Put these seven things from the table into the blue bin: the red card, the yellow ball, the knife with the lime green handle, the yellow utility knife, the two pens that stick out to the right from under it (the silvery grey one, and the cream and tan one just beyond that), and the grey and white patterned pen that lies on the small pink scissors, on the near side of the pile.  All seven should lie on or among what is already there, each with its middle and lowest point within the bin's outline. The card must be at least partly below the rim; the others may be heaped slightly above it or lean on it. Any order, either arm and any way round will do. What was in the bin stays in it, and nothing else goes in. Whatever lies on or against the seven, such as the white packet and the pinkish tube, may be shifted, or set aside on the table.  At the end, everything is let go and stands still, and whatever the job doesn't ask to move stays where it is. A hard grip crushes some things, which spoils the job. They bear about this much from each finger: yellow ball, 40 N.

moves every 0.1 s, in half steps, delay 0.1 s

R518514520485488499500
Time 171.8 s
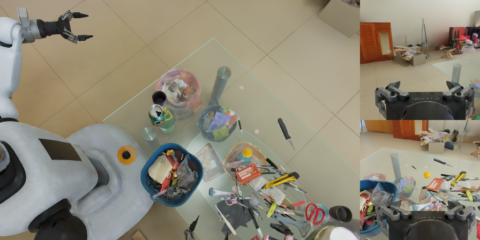C574 R527709228537557573589501454102e422669135 L405708413592525530531501405102e312729313

R538528540473478498500
R561538566459464495500e684428499
R576548576446456495500e720428528
R581552586442452495500
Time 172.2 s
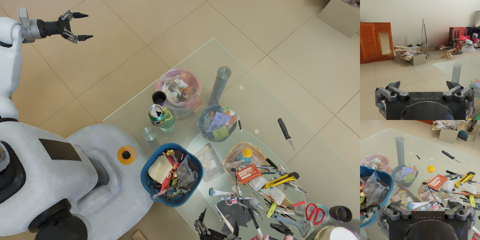C574 R540719241521580557598486483102e455661142 L405708413592525530531501405102e312729313

R585542592442452495500
R589532593442450495500
R591524599444450496500
R583524591445454494500
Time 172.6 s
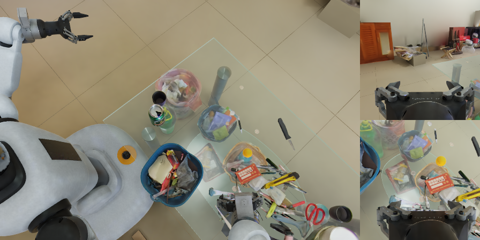C574 R555726255510596527596484521102e490656162 L405708413592525530531501405102e312729313

R575524584445454494500e622458687
R553536558467472498500e568458624
R543544529488494498500
R523532502
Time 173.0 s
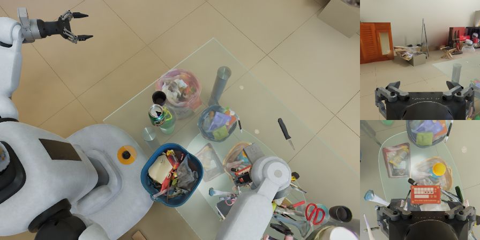C574 R566733268510599505589489544102e510654187 L405708413592525530531501405102e312729313

R503516499
hold
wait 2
R501526503
R503552503
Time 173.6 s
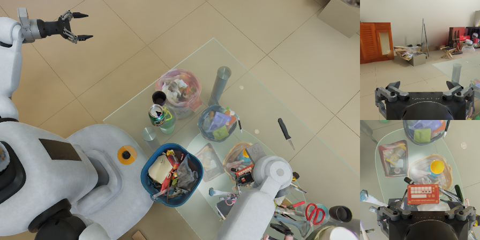C574 R567736268510599505589489544102e510654189 L405708413592525530531501405102e312729313

R500562500500498500500
R500558500e503496510
R500550500e506490513
R504542495
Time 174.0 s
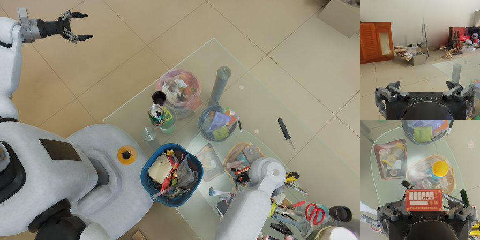C574 R567748269510599506589489544102e511656190 L405708413592525530531501405102e312729313

R503522497
R499510497
R500502500499500502481
R500502500500500500481
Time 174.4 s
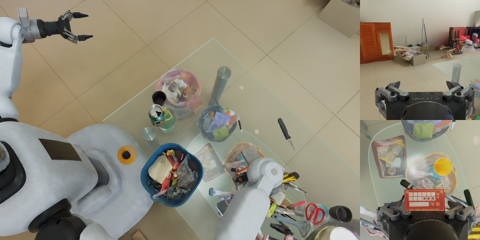C574 R568750269510599505589489544098e511656191 L405708413592525530531501405102e312729313

R501502498500500500486
hold
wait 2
R499500497498500499506
hold
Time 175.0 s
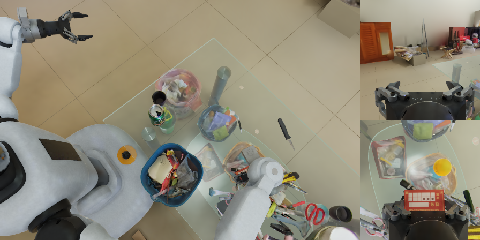C574 R568750269510599505589489545088e511656192 L405708413592525530531501405102e312729313

hold
hold
hold
R500466500
R500434500
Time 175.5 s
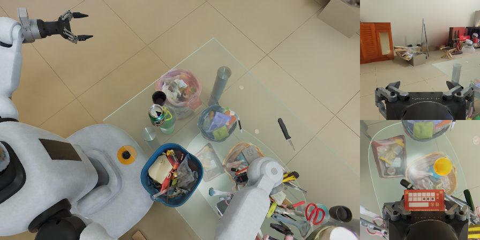C574 R567748267509600503589491545088e511654190 L405708413592525530531501405102e312729313

R485408507504496500500
R461402507506494502500
R420424508507486505500e480462458
R387446511508478507500e474468450
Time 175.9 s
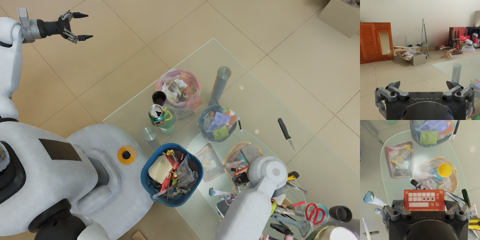C574 R558733268505600507587492549088e508650185 L405708413592525530531501405102e312729313

R368464504505476508500
R366468505505478508500
R365474507507478509500
R365476507508478507500
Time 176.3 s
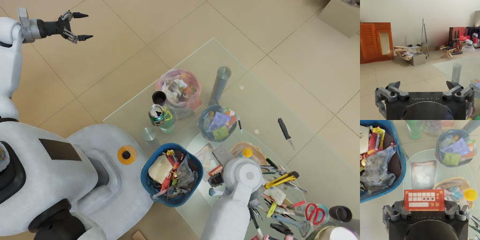C574 R530728268496599510579497562088e503648176 L405708413592525530531501405102e312729313

R367482505506480507500e476490467
R365488507506480507500e479486475
R371492502506480507500
R369492502506480507500
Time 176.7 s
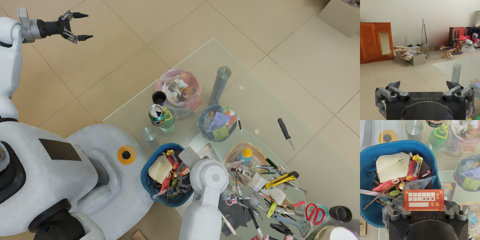C574 R499726269487598513569499573088e499648170 L405708413592525530531501405102e312729313

R379500503506482507500
R387506504506482507500
R425526501503488503500e501492503
R459544502e505490508
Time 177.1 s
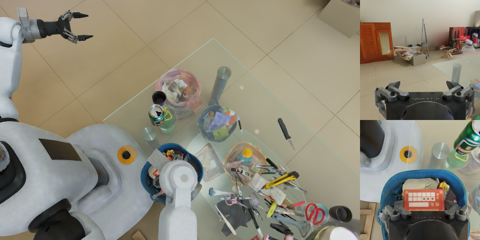C574 R481728269482597515562499579088e498648169 L405708413592525530531501405102e312729313

R483554500
R492556499
R497534497
R498510499
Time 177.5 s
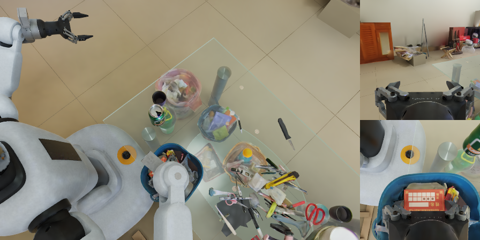C574 R479738269482597514561500579088e499648170 L405708413592525530531501405102e312729313

R503500503500500500514
R503498503500500500513
R503498503500500500509
R503498503
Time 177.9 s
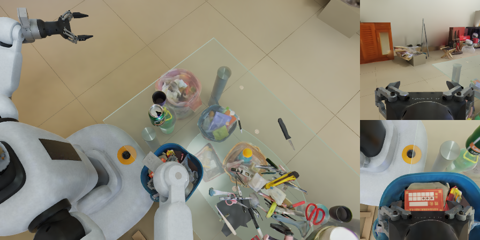C574 R479738269482597513561500579100e500648170 L405708413592525530531501405102e312729313

R503498503
hold
hold
hold
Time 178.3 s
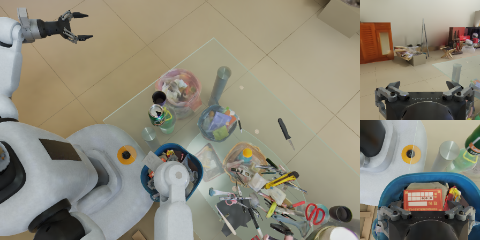C574 R479738269482597514561500579100e499648170 L405708413592525530531501405102e312729313

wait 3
R503468499
R503436499
R530428499506520496500
R552434492506538496500
R573460483505564498500
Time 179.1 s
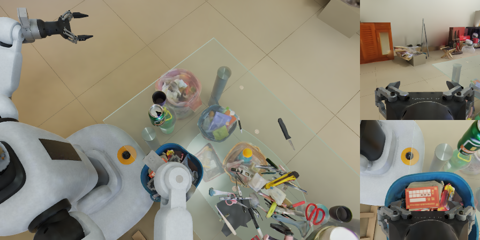C574 R481727268482597517569500573100e496642168 L405708413592525530531501405102e312729313

R604474469504590495500e392274487
R641484451505616493500e372270492
R676488432504640491500e363290500
R696492416502652488500e374330506
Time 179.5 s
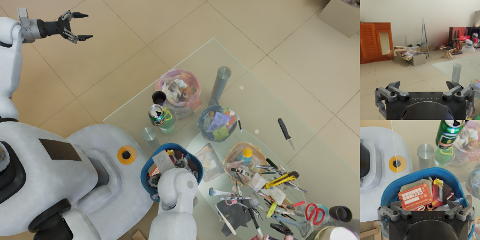C574 R494725268491596527595500530100e485618168 L405708413592525530531501405102e312729313

R697496410502648488500e404380511
R673502411502636490483e443430515
R647508423500622494483e479454528
R621514435501608496467
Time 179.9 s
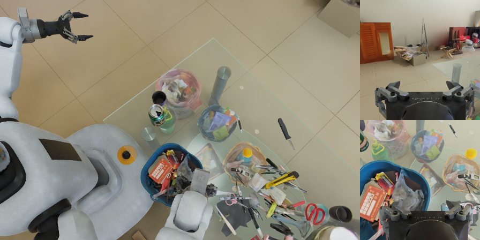C574 R520724259516595527590497456087e476603171 L405708413592525530531501405102e312729313

R607520444501598498476
R592524454502588501465e530468573
R590520461503586499476e540482571
R581526462499580497467
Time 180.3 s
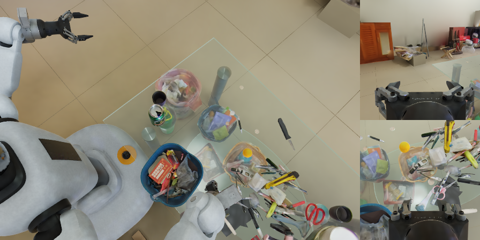C574 R541728249531594512539499408047e481603177 L405708413592525530531501405102e312729313

R568532474503574499478
R552544488502542501487e572676405
R541556505509518504500e549634444
R525536503506504502500
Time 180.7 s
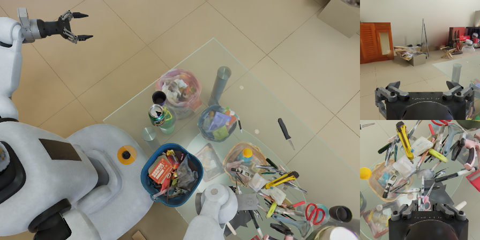C574 R554735246535594502507500400026e491619173 L405708413592525530531501405102e312729313

R505514498
hold
hold
hold
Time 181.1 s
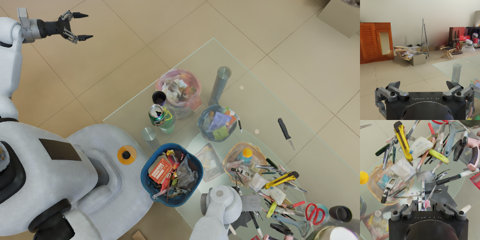C574 R554738246534594503507500400026e494625173 L405708413592525530531501405102e312729313

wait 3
R506522500
R515542501
R514550497e524540505
R514544497e522546500
R511542500
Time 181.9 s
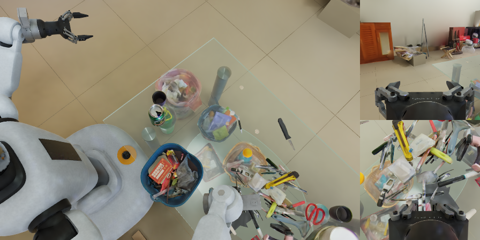C574 R557746246534594503507500400026e497628174 L405708413592525530531501405102e312729313

R513538501
R507522498
R503508499e503516497
R502500501498500499475e500516494
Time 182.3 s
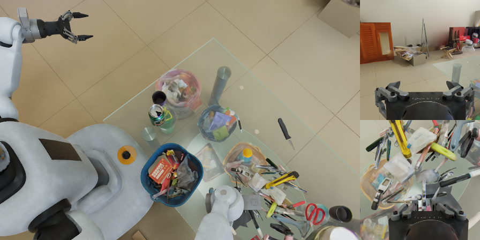C574 R559750246534594502507500400026e499631175 L405708413592525530531501405102e312729313

R500500500500500500475
R500500500500500500485
R500500500500500500492
R500498500500500500493
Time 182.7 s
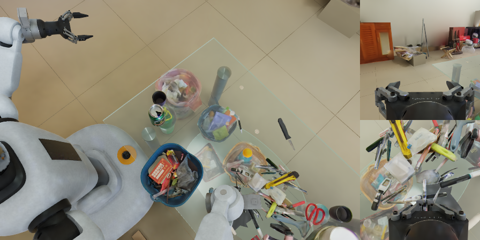C574 R559750245534594502507500400009e498633173 L405708413592525530531501405102e312729313

R500498500500500500492
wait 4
R500468500
R500436500
R482414514504492501492
R461410524506486502492e468538443
R425428540511472504492e463570433
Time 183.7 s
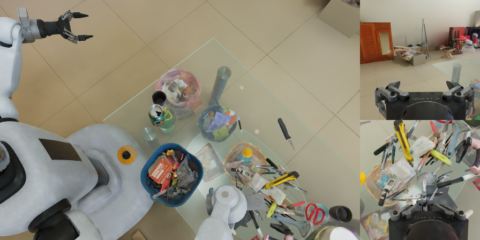C574 R555736246532595503512499401009e493636166 L405708413592525530531501405102e312729313

R394446558516460508492
R379460561515458510492
R379464561515458510492
R377470558514458509492
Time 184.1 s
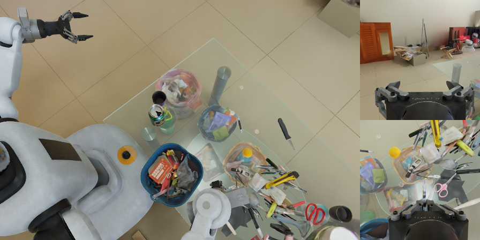C574 R528727258520596522543511410009e487650156 L405708413592525530531501405102e312729313

R378474556514460509492
R377482558510466508492
R427492528507476505492
R427498524507474505492
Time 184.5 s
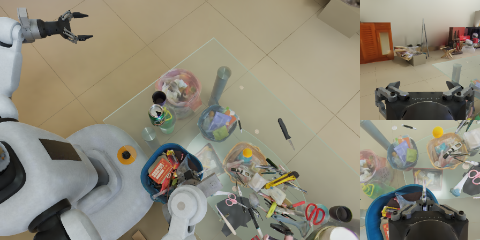C574 R507723268508594532560521423009e485647156 L405708413592525530531501405102e312729313

R407496531509468505492e479372511
R380498534506466507492e495420519
R388510535505466508492
R397518536507466509492
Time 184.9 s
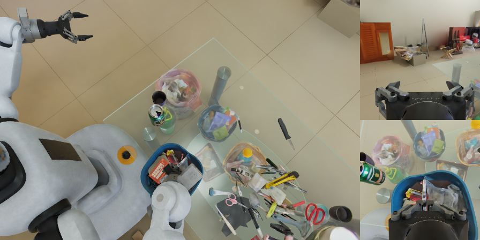C574 R487723276496592539576528441009e485633159 L405708413592525530531501405102e312729313

R432538521504480506492
R459552508500494504492e522458538
R476558502e520450544
R489564489
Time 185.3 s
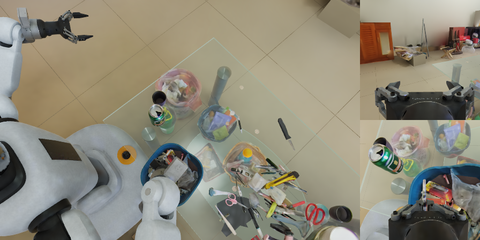C574 R480731279492591541578531446009e489630163 L405708413592525530531501405102e312729313

R491540490
R493516495e506490513
R500502500500500500514e503488510
R501504496498500499514
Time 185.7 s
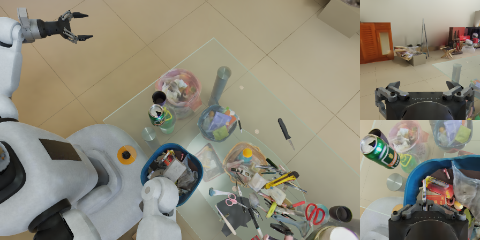C574 R479736278491591540578531446010e491628167 L405708413592525530531501405102e312729313

R501502498498500499512
hold
hold
hold
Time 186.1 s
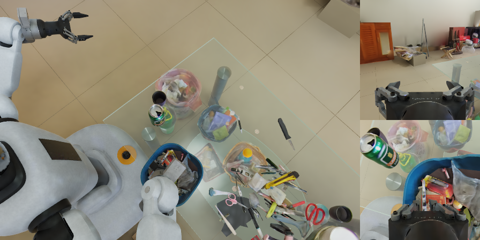C574 R479736278491592539578531446022e491626167 L405708413592525530531501405102e312729313

hold
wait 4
R504468500
R511434500
R561428497501508492500e452436490
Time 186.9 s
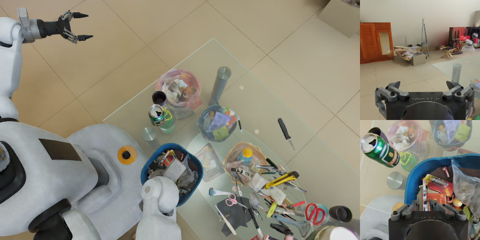C574 R479730277490592538578531446022e488623167 L405708413592525530531501405102e312729313

R602442491501514487500e452424503
R631470481497518486500
R640490480497520486500
R641500478496522488500e499462532
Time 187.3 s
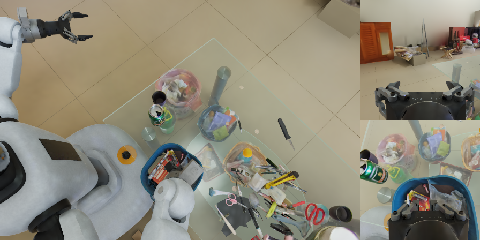C574 R503723275503593538574523437022e483613168 L405708413592525530531501405102e312729313

R637504477496520488500e502450546
R643506473494520487500
R638508473495520490500
R639508478496520488505e523476553
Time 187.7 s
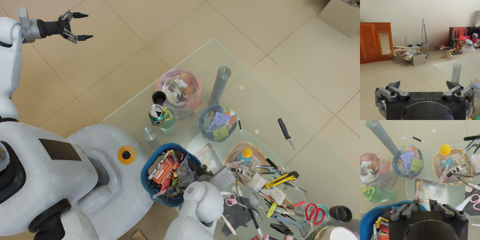C574 R530724270516593534566515426022e485608175 L405708413592525530531501405102e312729313

R639508478496522488505e523470564
R638514469494522487508
R637516471496520488506
R636516474496520488509
